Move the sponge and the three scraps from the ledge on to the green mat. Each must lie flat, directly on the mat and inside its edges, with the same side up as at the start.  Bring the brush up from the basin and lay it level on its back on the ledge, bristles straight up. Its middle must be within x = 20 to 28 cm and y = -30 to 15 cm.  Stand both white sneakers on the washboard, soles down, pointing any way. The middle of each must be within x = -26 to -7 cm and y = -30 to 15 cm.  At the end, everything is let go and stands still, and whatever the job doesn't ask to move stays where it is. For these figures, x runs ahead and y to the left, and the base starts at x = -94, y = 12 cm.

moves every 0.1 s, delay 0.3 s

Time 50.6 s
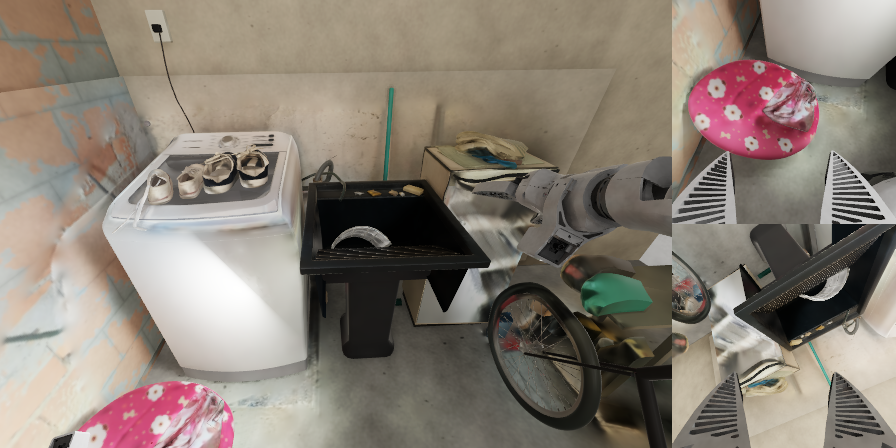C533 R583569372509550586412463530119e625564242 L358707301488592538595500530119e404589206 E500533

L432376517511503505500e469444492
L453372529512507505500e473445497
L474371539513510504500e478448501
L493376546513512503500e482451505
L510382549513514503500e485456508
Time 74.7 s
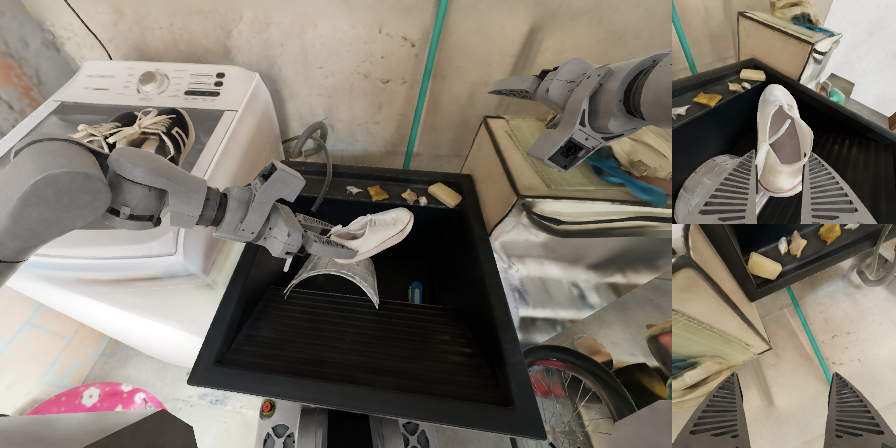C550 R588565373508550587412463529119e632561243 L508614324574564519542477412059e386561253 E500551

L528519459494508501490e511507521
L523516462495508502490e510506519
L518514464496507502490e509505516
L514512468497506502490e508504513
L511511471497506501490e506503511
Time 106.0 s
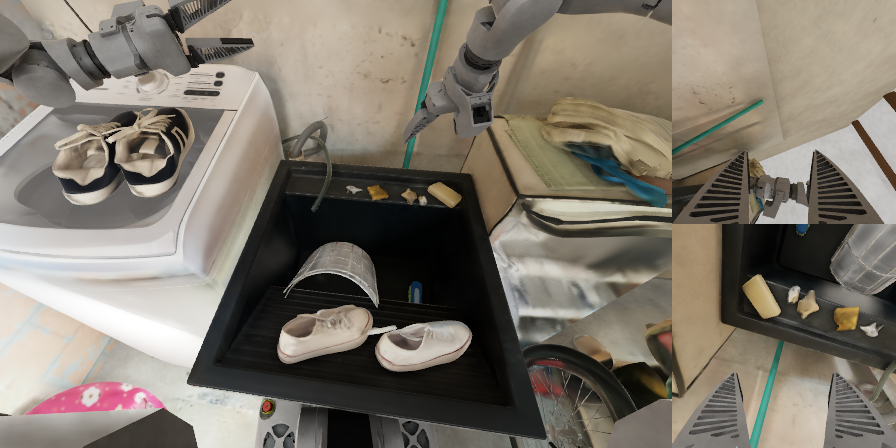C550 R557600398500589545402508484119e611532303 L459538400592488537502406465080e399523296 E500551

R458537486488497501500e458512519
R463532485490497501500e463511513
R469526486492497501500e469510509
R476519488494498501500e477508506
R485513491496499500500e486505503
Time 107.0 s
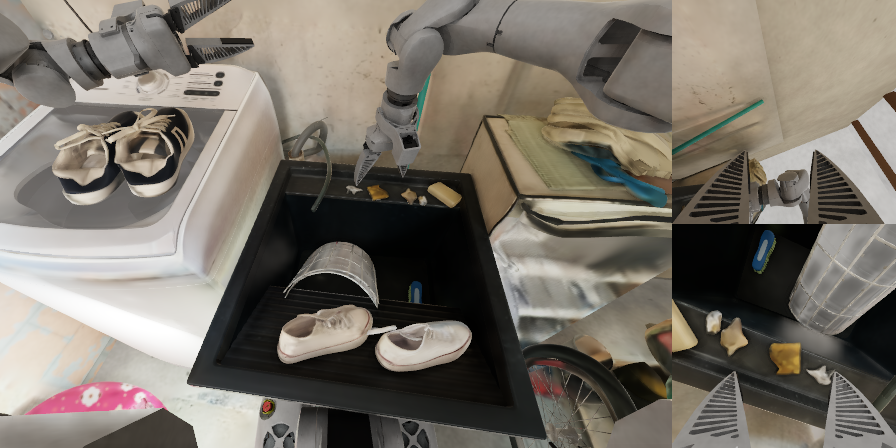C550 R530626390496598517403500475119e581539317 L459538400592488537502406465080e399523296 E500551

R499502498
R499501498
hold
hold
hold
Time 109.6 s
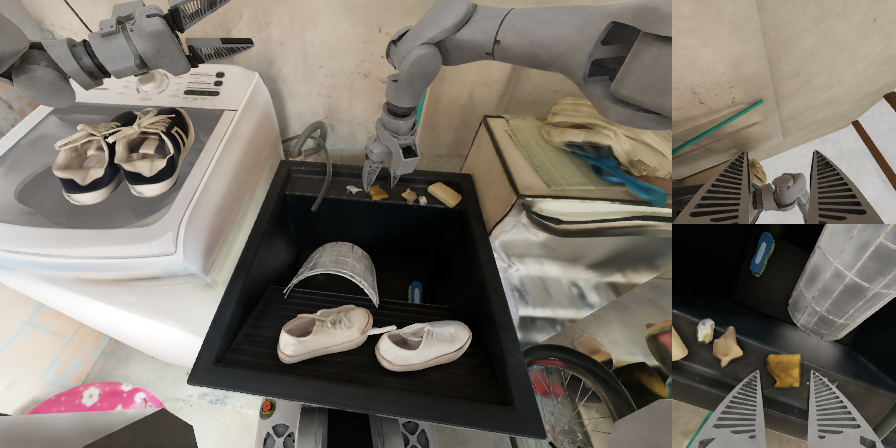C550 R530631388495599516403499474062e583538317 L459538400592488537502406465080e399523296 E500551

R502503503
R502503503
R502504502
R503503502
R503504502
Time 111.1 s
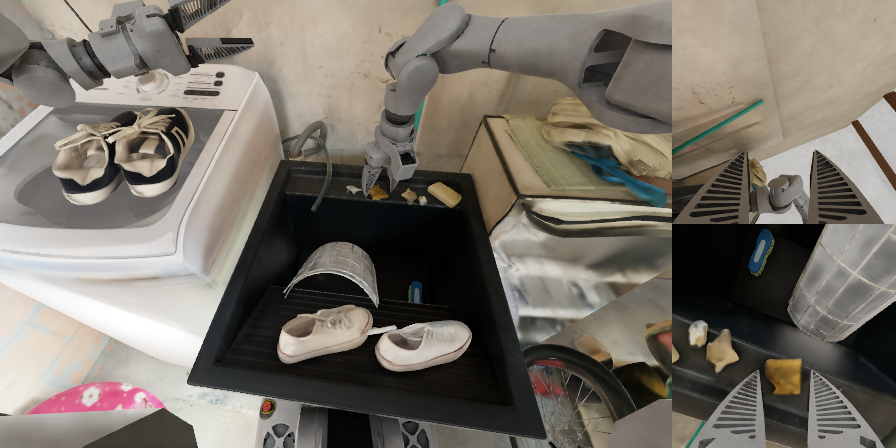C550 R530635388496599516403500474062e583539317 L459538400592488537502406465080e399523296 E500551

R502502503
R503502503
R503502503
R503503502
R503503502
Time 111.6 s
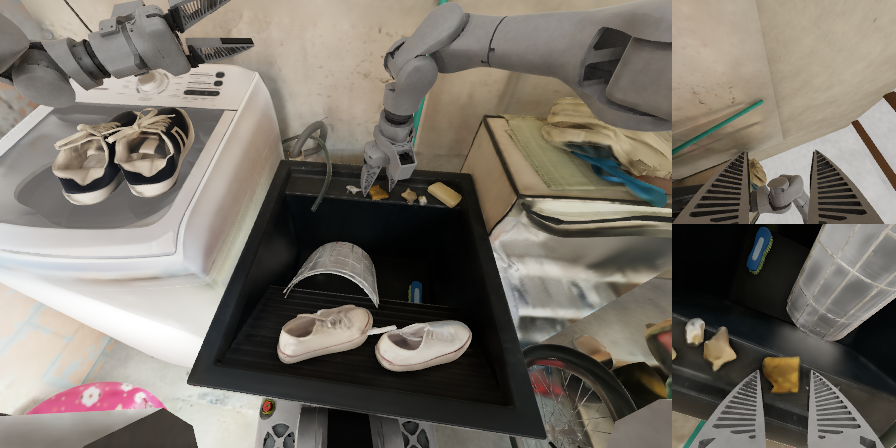C550 R529635388495599516403499474062e583538317 L459538400592488537502406465080e399523296 E500551

R503504502
R503504502
R503504502
R503504502
R503504502
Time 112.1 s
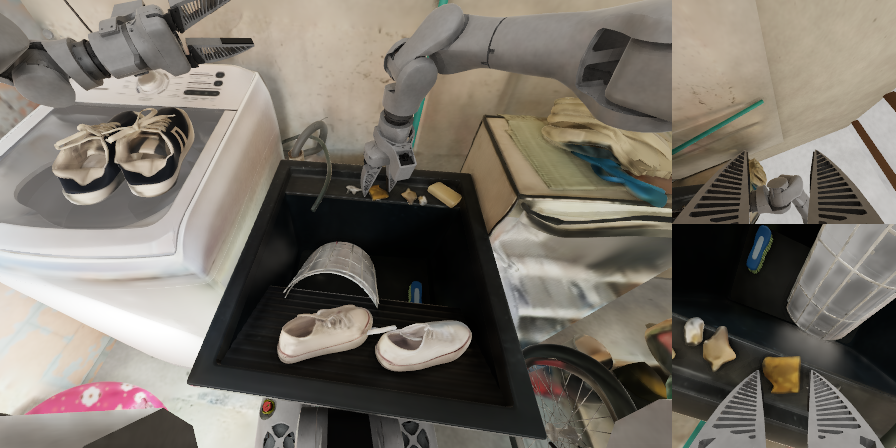C550 R529636388495598517403499474062e583539317 L459538400592488537502406465080e399523296 E500551

R503504502
R504504502
R504504502
R500500500500500500500
hold
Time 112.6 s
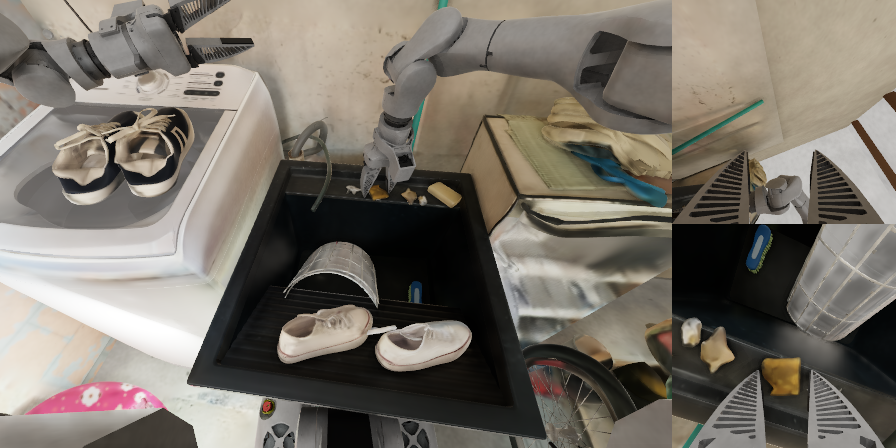C550 R529637388495598517403499474062e583539317 L459538400592488537502406465080e399523296 E500551

R501500500
R501499501
hold
R503495502
R506492503500501499500
R505489503
R503488502
R502495501
R502502501
R502507501
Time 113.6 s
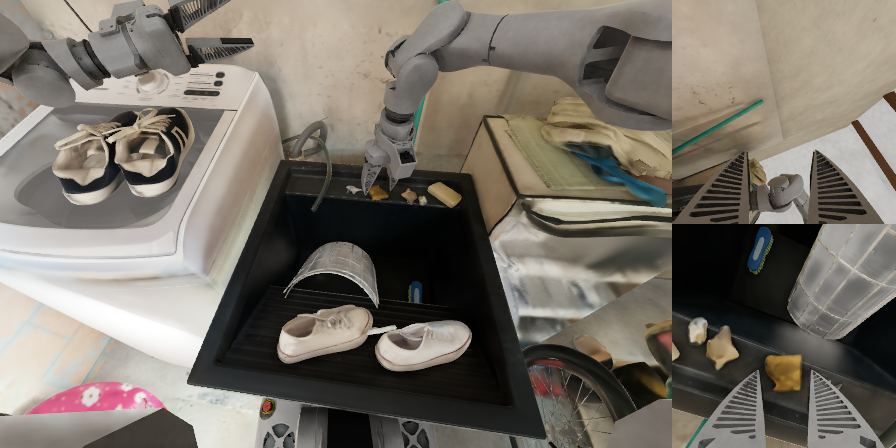C550 R530634389495599516403499475063e583538317 L459538400592488537502406465080e399523296 E500551

R503509501
R503509500
R503507501
R502505502
R503504502
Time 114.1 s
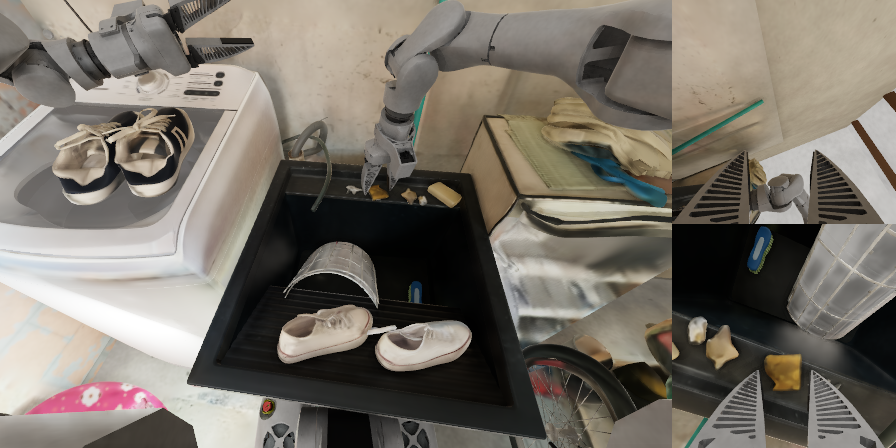C550 R530635388495599516403499475063e582538317 L459538400592488537502406465080e399523296 E500551

R503503501501500499495
R503502502501500499495
R504502501501500499495
R504502502500500499495
R502501501500500500495
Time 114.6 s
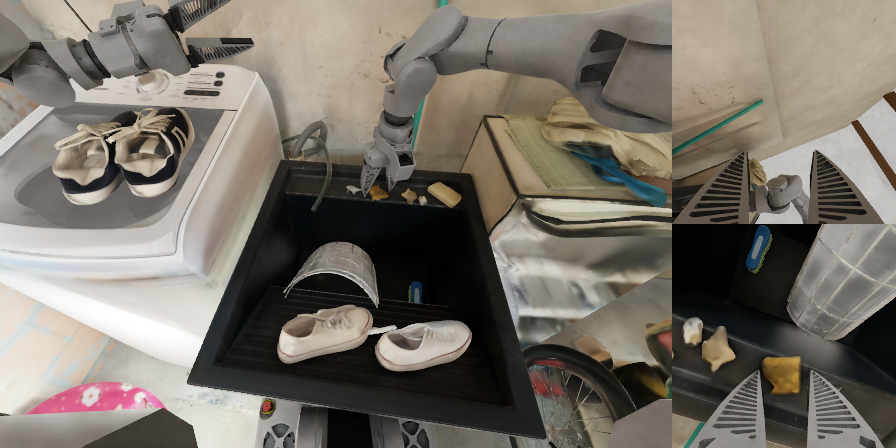C550 R529636388495598517403499474058e582539317 L459538400592488537502406465080e399523296 E500551

R501500500500500500495
R500501499500500500495
R500500500500500500495
R500500500500500500495
R500500500500500500495
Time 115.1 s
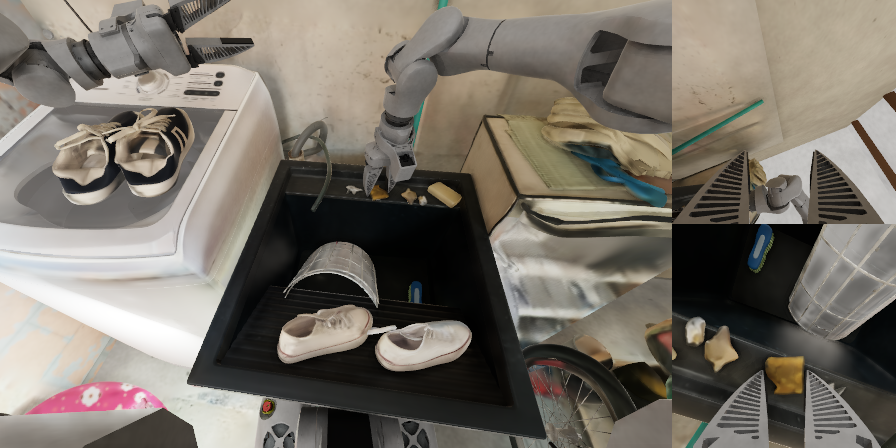C550 R530637389495598517403500475049e583539317 L459538400592488537502406465080e399523296 E500551

R500500500500500500495
R500500500500500500495
R500500500500500500495
R500500500500500500495
R500500500500500500495
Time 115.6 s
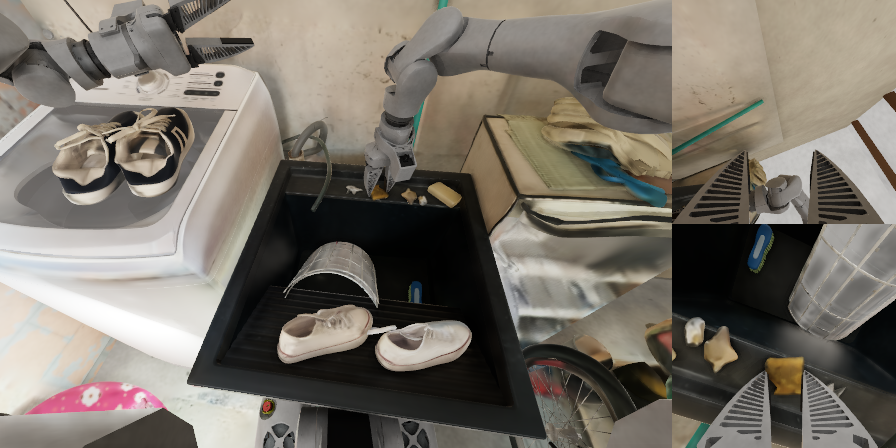C550 R530637389495598517403500475042e583539317 L459538400592488537502406465080e399523296 E500551

R500496500500500500508
R500493500
R500481500
R499469500
R513462496500502500500
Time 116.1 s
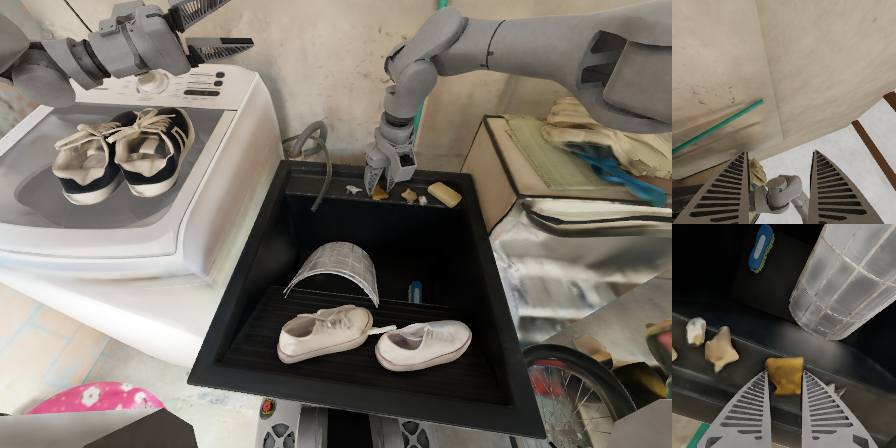C550 R531636389496598517403500475042e584538317 L459538400592488537502406465080e399523296 E500551

R527460491500504500500
R536460490501505500500
R537460491501506501500
R536460491500506501500e532469484
R536459491500506500500e529466483
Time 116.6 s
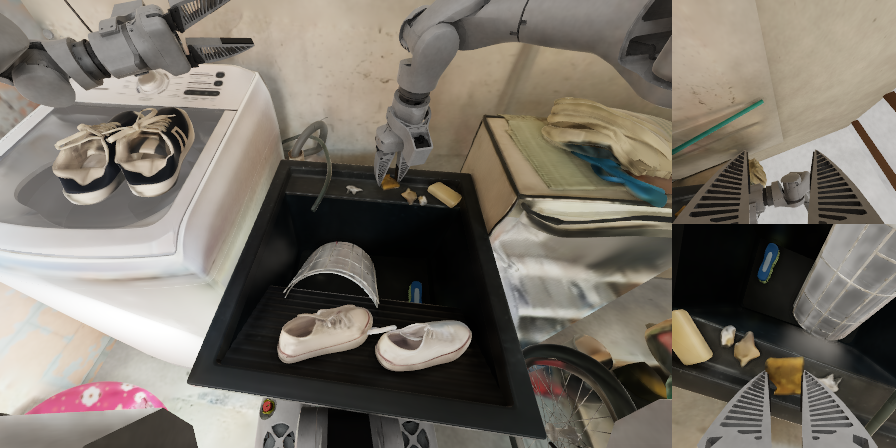C550 R539621385497599516402501478042e592530315 L459538400592488537502406465080e399523296 E500551

R533454493502506501500
R534456492502506501500
R536459490501506501500
R535460489500505500500e519468478
R534460488500505500500e516465478
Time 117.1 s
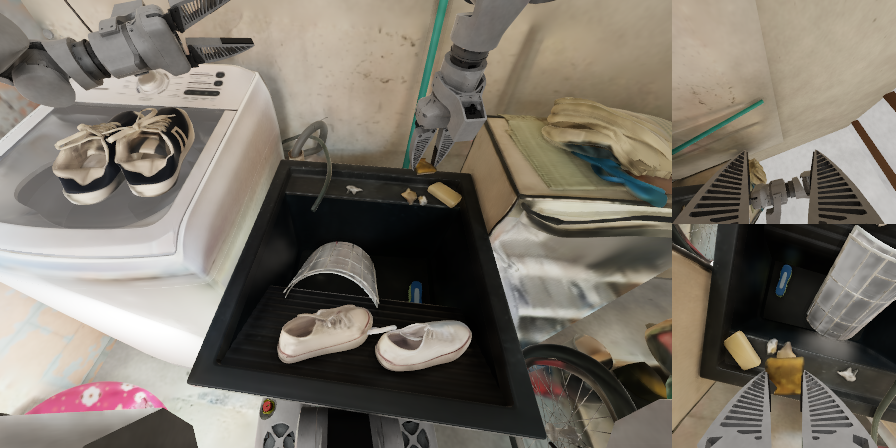C550 R556605380499599516401501488042e605518308 L459538400592488537502406465080e399523296 E500551

R531452493502505501500
R532453492502505501500
R534458489501505501500
R520473495501503501500e506480485
R506487500e501485493
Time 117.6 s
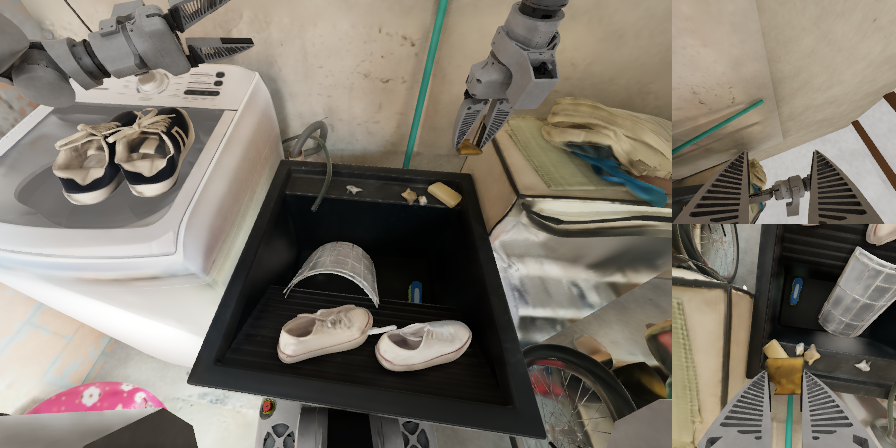C550 R576586373501599515400501498042e615506298 L459538400592488537502406465080e399523296 E500551

R498490503
R499494502
R499497501
R499497501
R499498501
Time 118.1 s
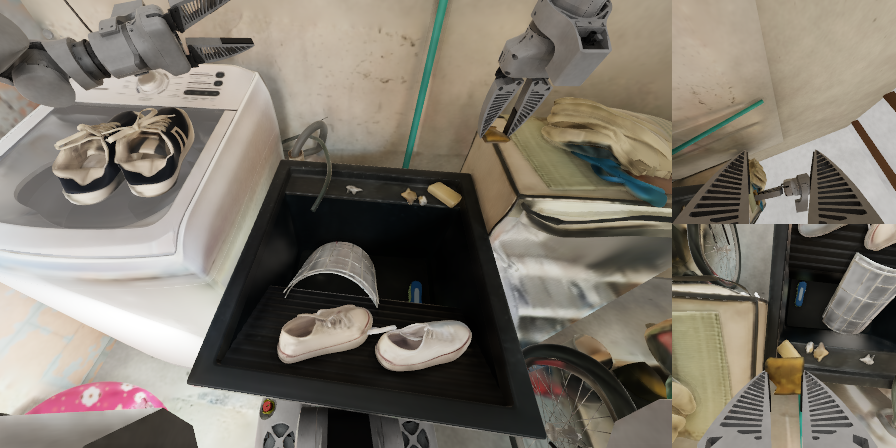C550 R581580371500599515400500502042e617501293 L459538400592488537502406465080e399523296 E500551

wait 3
R501500501e500499499
R505502502501500500500e501498497
R511505503502500499500e503496494
R515506504502500500500e504494492
R519506503503499500500e505492490
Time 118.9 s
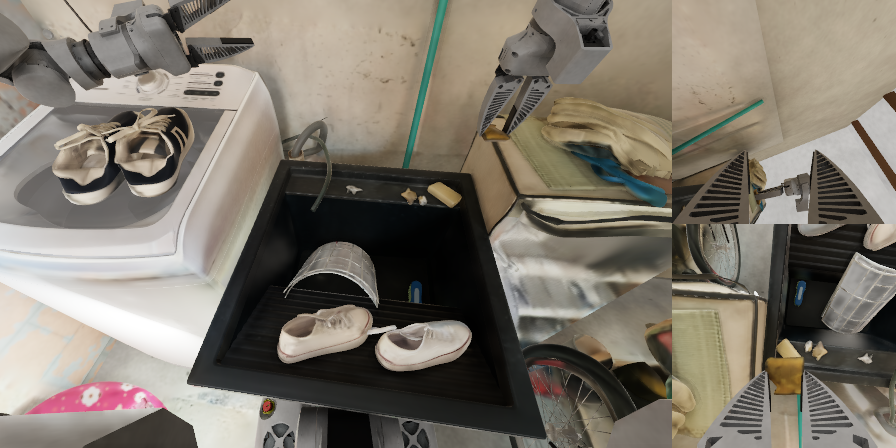C550 R582579372500599516400500501042e617500292 L459538400592488537502406465080e399523296 E500551

R526506502503499499500e506490487
R528506499e506489486
R531506496502499500500e506489485
R533505493e507489483
R533503489500499501500e506489483
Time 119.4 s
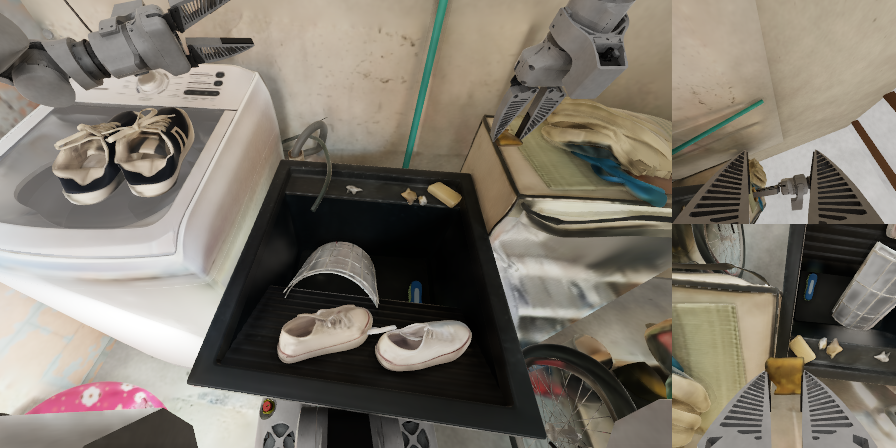C550 R593584373501598519400501500042e620497287 L459538400592488537502406465080e399523296 E500551

R532503486e505490484
R532502484499499500500e505492484
R527501483e505493485
R522501483498500501500e504494487
R516500488e502496491
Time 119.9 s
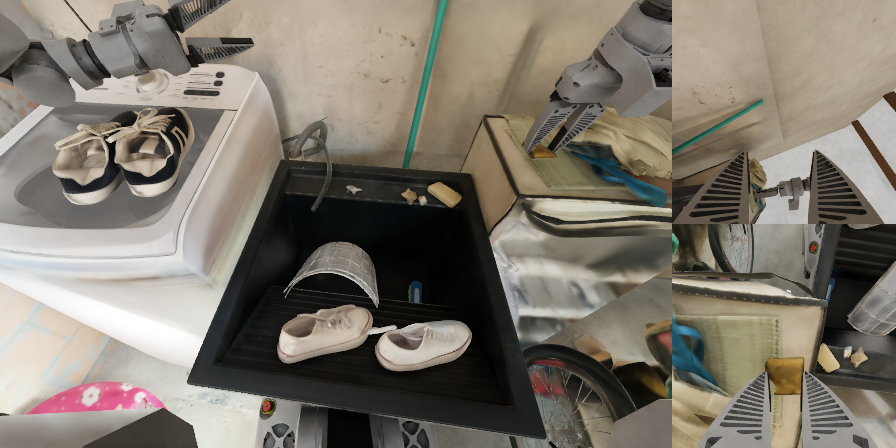C550 R609587368501598519400501499042e622493281 L459538400592488537502406465080e399523296 E500551

R511500492e502498494
R504500496e501499497
hold
hold
hold
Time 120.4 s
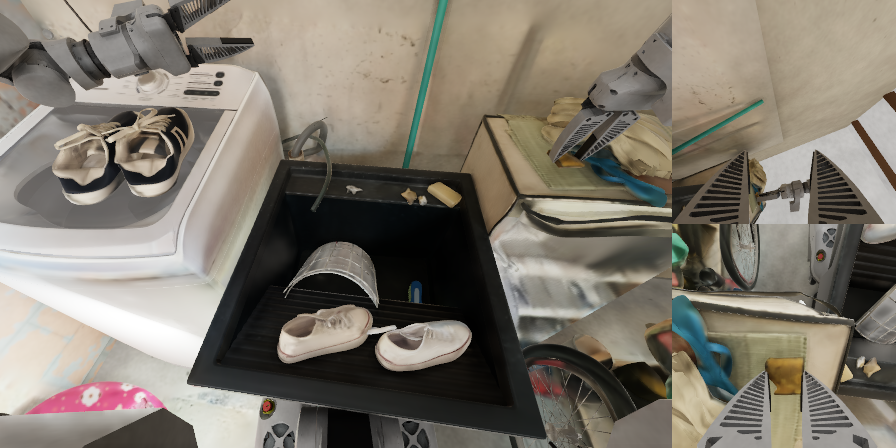C550 R618588362500598518400501498042e624491276 L459538400592488537502406465080e399523296 E500551

hold
R500507500
R500512500
R500510500
R501511500
R501511500e504513502
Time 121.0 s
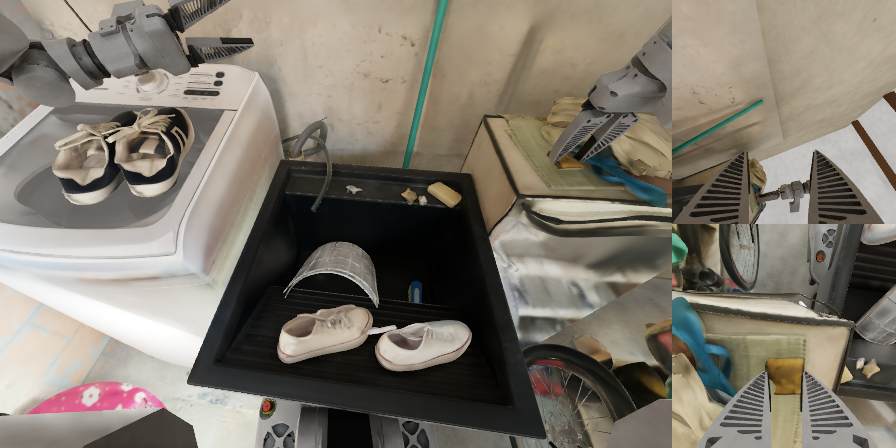C550 R618589362500598518400500498042e625491275 L459538400592488537502406465080e399523296 E500551

R502511499e505515502
R500510498
R500508498
R500505499
R500503500500500500514
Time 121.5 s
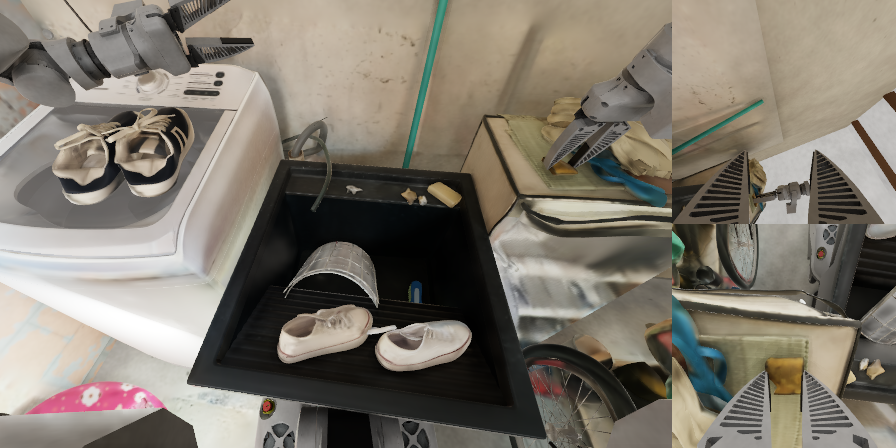C550 R618594362500598518400500499042e626495275 L459538400592488537502406465080e399523296 E500551

R500502501500500500512
R500501501500500500507
hold
hold
hold
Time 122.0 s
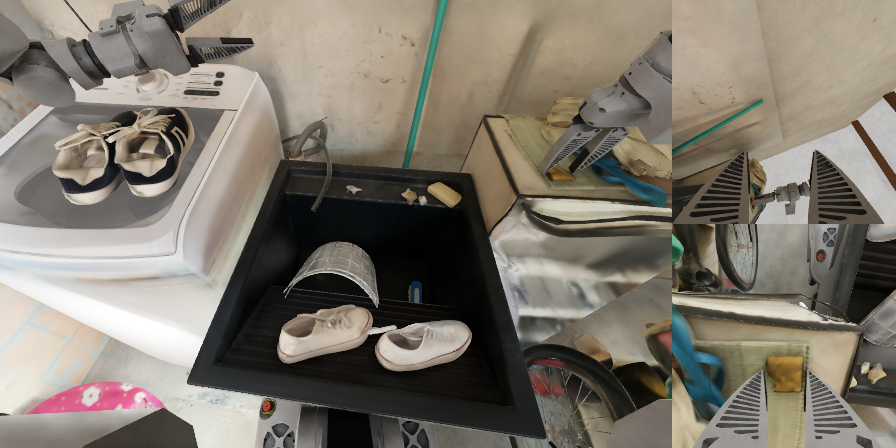C550 R618595361500599517400500499052e626495275 L459538400592488537502406465080e399523296 E500551

R500489501
R501478501
R482471503500508500506
R463469507501516500506
R457467511501519498509
R456464512501520497507
R458465511501519497510e478472504
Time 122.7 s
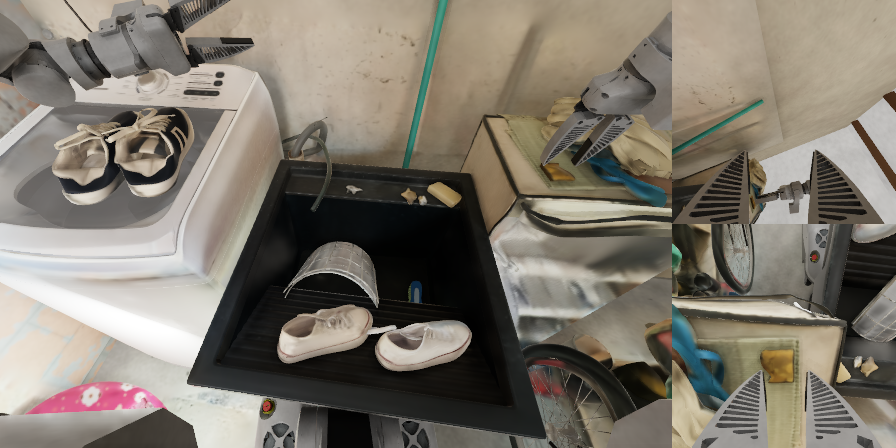C550 R611587362500599517400499509057e623489276 L459538400592488537502406465080e399523296 E500551

R461467510502519497507e483483504
R458472508501519499509
R458471508501519499507
R475481506501511498500e485490506
R493493502501503498500e498500502
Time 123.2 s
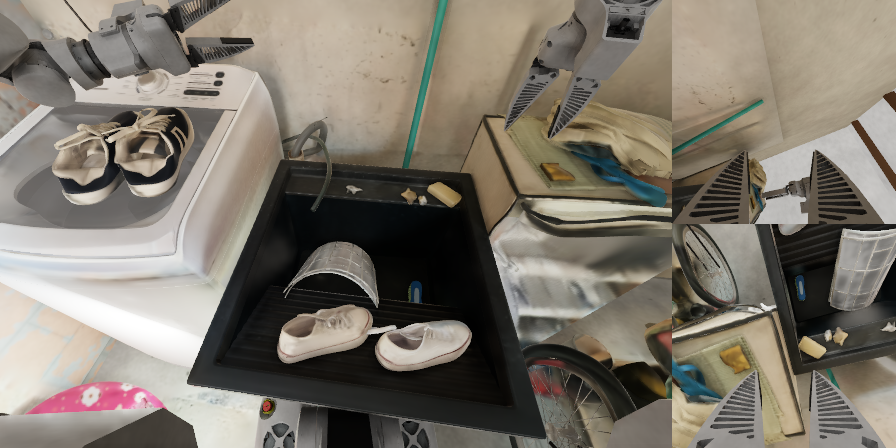C550 R589572366508598516410501543070e612474278 L459538400592488537502406465080e399523296 E500551

hold
R501501498
hold
hold
R500501502e500501502
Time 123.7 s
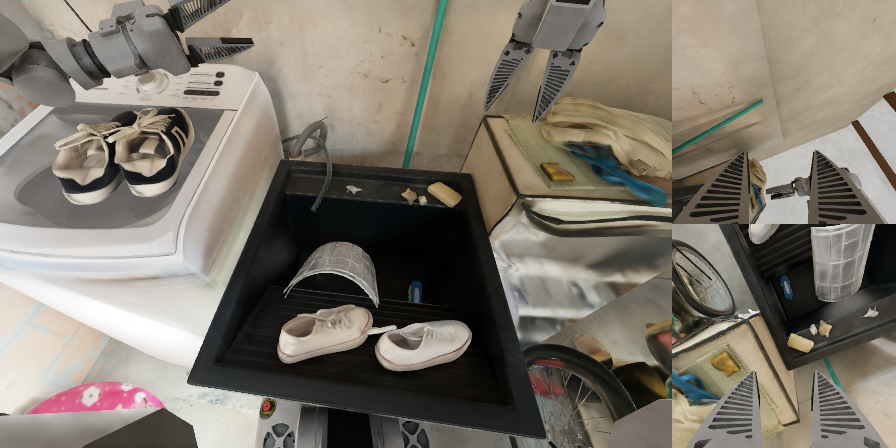C550 R582567368511598516414501551073e606471281 L459538400592488537502406465080e399523296 E500551

R497503508501503501500e499503506
R492507516502506502500e497506511
R486511523502508503500e495509517
R482516528503510503500e493512522
R480521531503513503500e491515525
R478525532503515505500e490519528
R477530532502517505500e489523530
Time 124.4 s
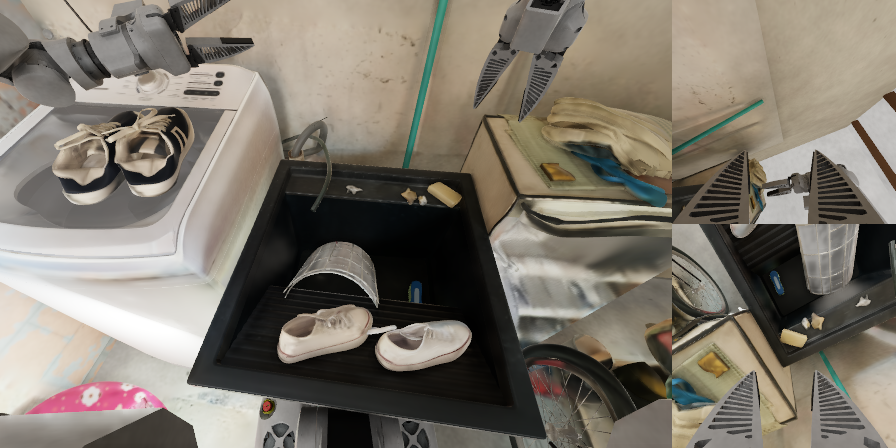C550 R578570377511598519419497559073e604474286 L459538400592488537502406465080e399523296 E500551

R477534530502518505500e488527531
R477540525501520505500e488530531
R479544519499521506500e487533529
R480547514498522506500e486536528
R482549507497523505500e487538526
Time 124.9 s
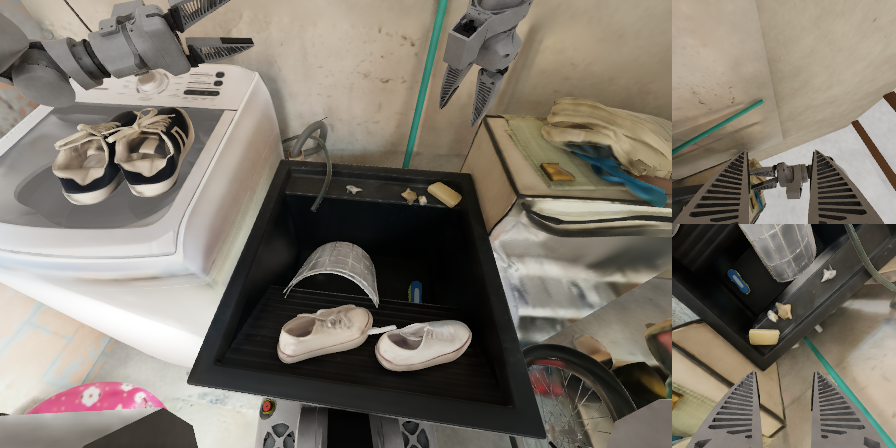C550 R567583393509597522441487580073e599485300 L459538400592488537502406465080e399523296 E500551

R483551499496523505500e487539523
R486552492495523504500e487538519
R488550486494522503500e487537517
R489547481493520503500e488536514
R490543478493518503500e490533510
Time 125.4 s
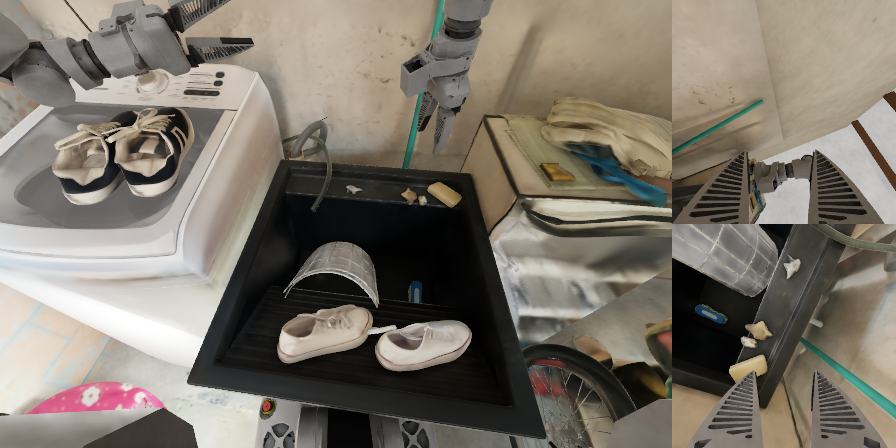C550 R559603397508598516474487596073e593500311 L459538400592488537502406465080e399523296 E500551

R492538477493516502500e491528508
R493531479494513501500e492524506
R494522484495510501500e493518504
R495514489496506501500e496511502
R496506494498502501500e498505501
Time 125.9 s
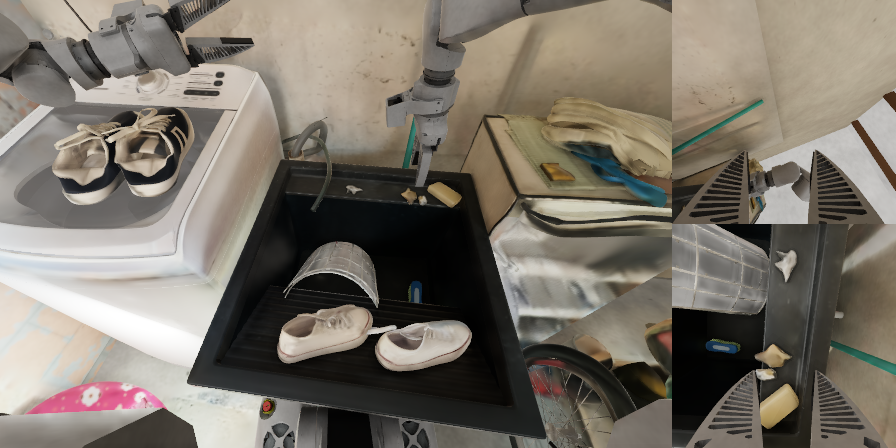C550 R554624387508600503507497600073e588516316 L459538400592488537502406465080e399523296 E500551

R496502497
R496501498
R497500499
R497500499
R497500499
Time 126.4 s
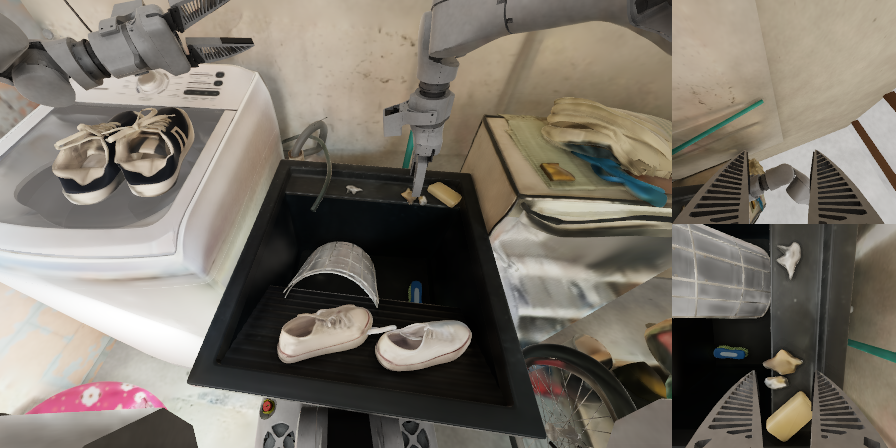C550 R554627385507600500512500599073e586519317 L459538400592488537502406465080e399523296 E500551

R497500499
R498500499
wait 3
R500505500500496500500
R500510500500492500500
R502513500500494500500
R504513500
R504512501
R504510502
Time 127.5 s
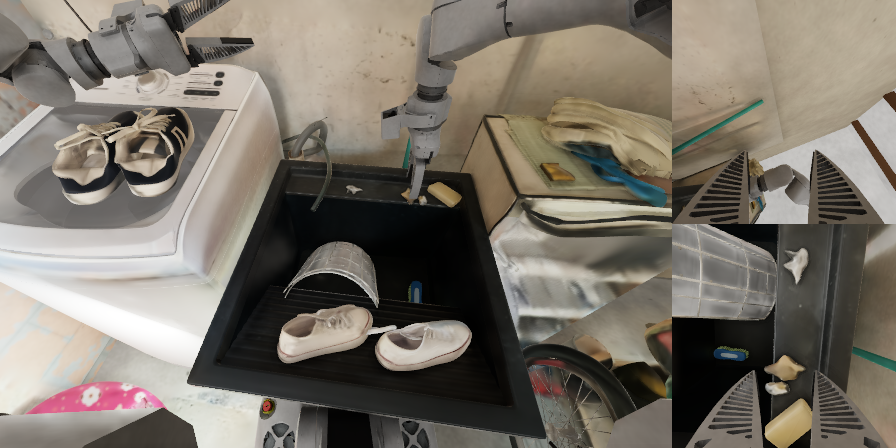C550 R552629384506600499506501600073e587521317 L459538400592488537502406465080e399523296 E500551

R504509502
R503508502
R503508503e497499501
R503507503e497499501
R501504503
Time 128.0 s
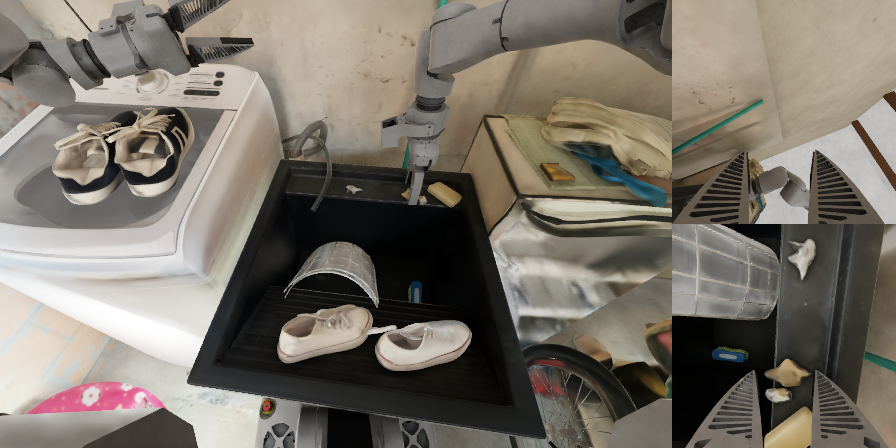C550 R552634384506600498506501600073e587523317 L459538400592488537502406465080e399523296 E500551

R501503503
R501503502
R501503501
R501502502501500499495
R501501502501500499495
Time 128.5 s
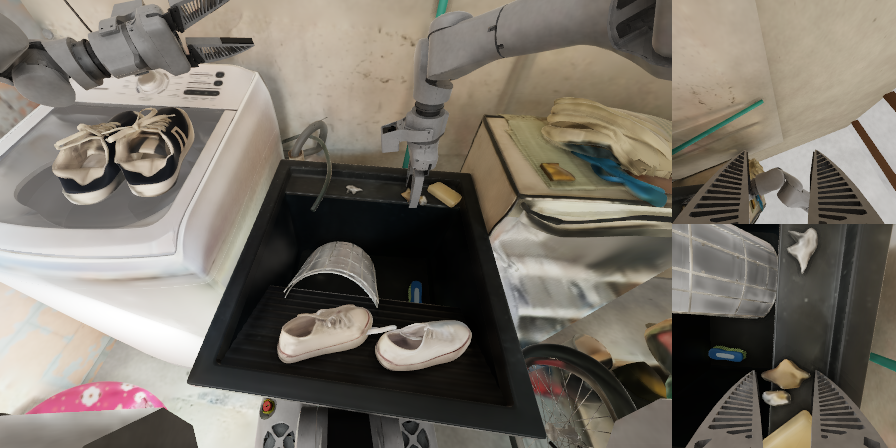C550 R553637384506600499506501600073e586524317 L459538400592488537502406465080e399523296 E500551

R501501501500500500495
R501501500500500500495
R500501500500500500495
R500500500500500500495
R500500500500500500495
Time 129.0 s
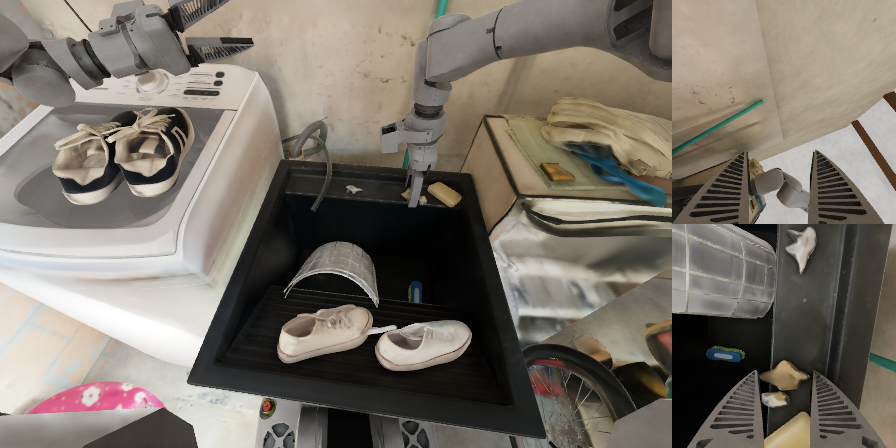C550 R553637385507600500506500600066e586524317 L459538400592488537502406465080e399523296 E500551

R500500500500500500495
R500500499500500500495
R500500499500500500495
R500500499500500500495
R500500499500500500495
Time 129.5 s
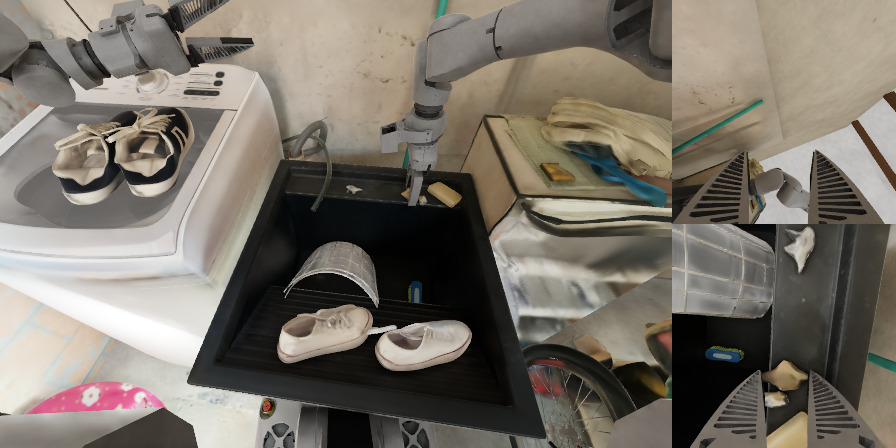C550 R553637385507600500506499600058e586524317 L459537400592488537502406465080e399523296 E500551

R500500498499500500495
R500496498499500500508
R500493499
R500481501
R500469502
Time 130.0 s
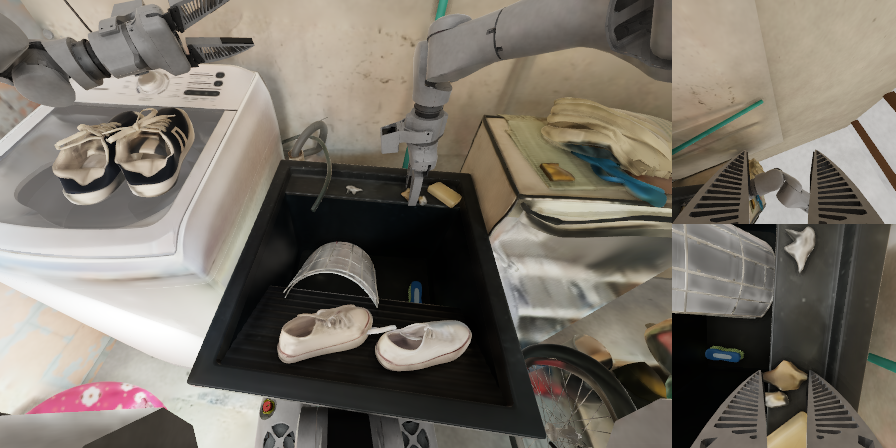C550 R553637384507600499506500600058e586523317 L459537400592488537502406465080e399523296 E500551

R513456502501494500500
R526449501501489500500
R531445503502486500500
R530444503502485501500e523460480
R529444502501485501500e520462479
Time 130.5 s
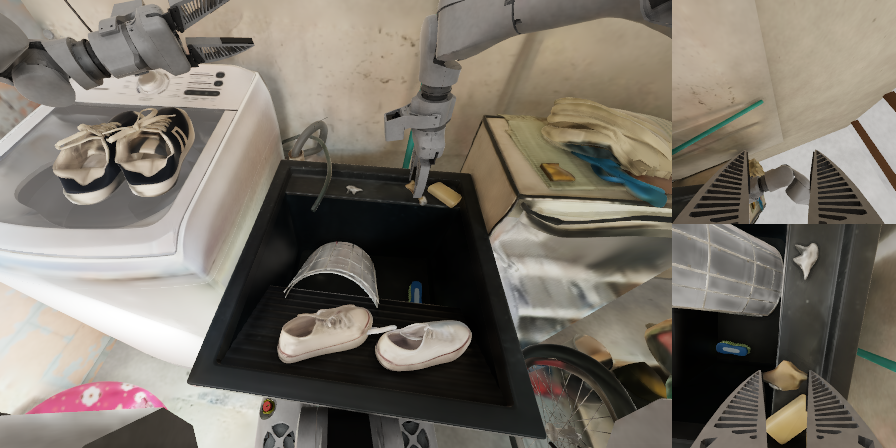C550 R557623383507600499498502600058e590514315 L459537400592488537502406465080e399523296 E500551

R526441503502486501500
R528443503502486501500
R531445502501486501500
R532446502501485500500e509476483
R532446502502485500500e502470484
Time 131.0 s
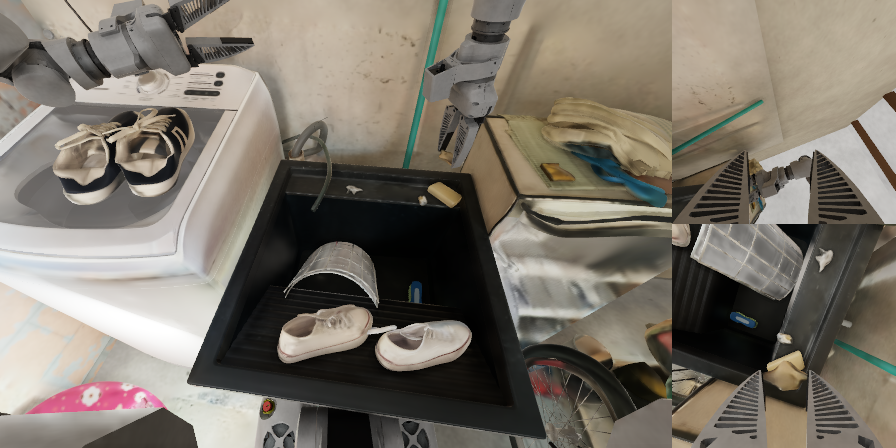C550 R570600382505600500475501597058e600500307 L459537400592488537502406465080e399523296 E500551

R515462504502491500500
R503481505502497500500
R500496501
R500497500
R500497500
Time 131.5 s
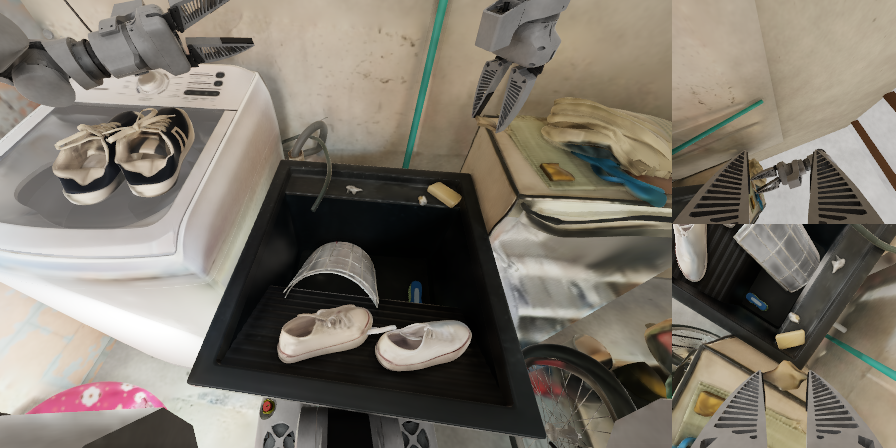C550 R582580383505600502457500590058e604491300 L459537400592488537502406465080e399523296 E500551

R501498501
R501499500
hold
hold
hold
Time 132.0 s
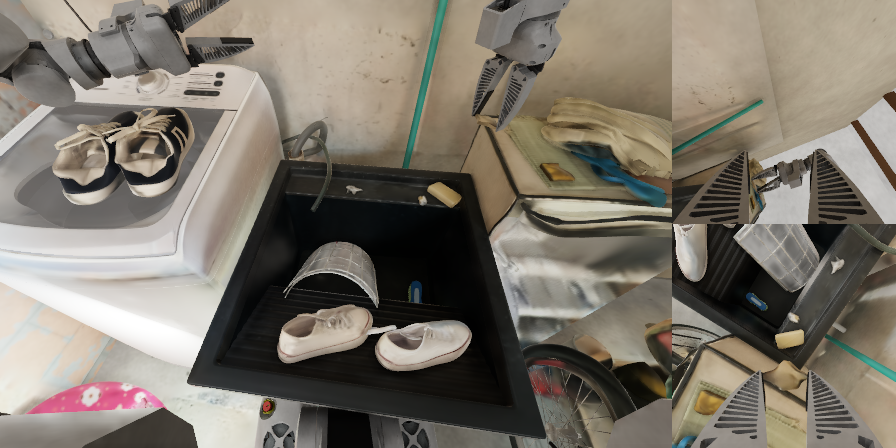C550 R582579383505600502456500590058e604491300 L459537400592488537502406465080e399523296 E500551

hold
R510503501e503502499
R537511504e509507497
R566519504e515513494
R581524499501500500500e519516492
R576521493501500499500e519515491
R551513492e513511493
R522507496e506505497
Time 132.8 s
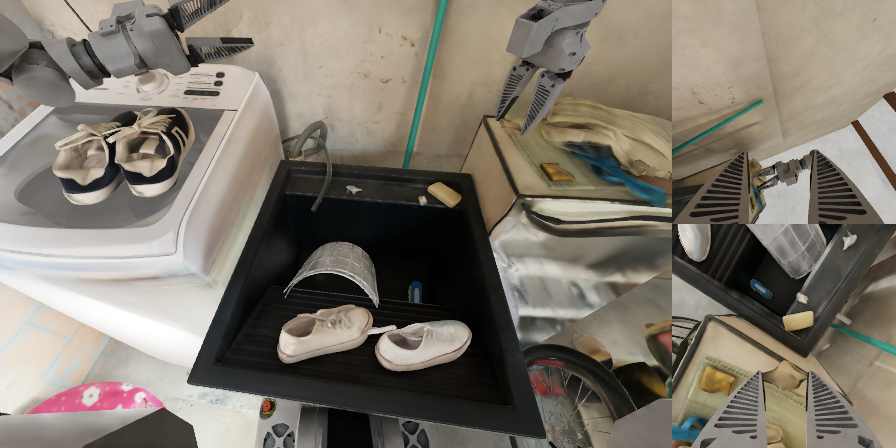C550 R606585384506600503457500590058e608494299 L459537400592488537502406465080e399523296 E500551

R505503500
R500502501
R500502500
R500502500
R500502500
